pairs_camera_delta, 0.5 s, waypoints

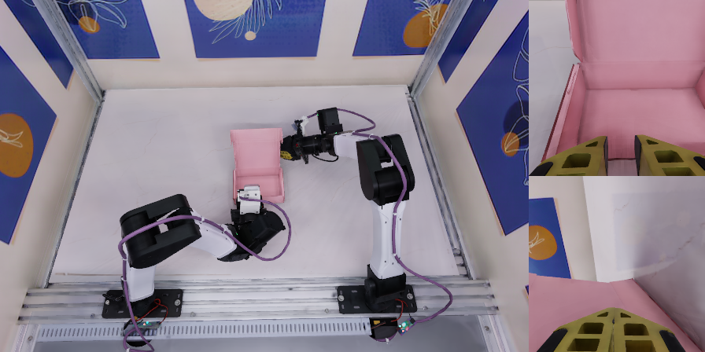R 38 -79 1074, -94 13 31, 33 53 78, 0. L -44 61 1016, -5 -64 77, 100 -5 2, 20. Camera 955, 0 -51 -86

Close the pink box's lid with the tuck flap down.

R: position x=-2 y=+11 z=-41 rotation rx=+3.2 ry=+1.1 rz=-0.3 | L: position x=-1 y=+3 z=+3 rotation rx=-1.4 ry=-0.9 rz=+1.3
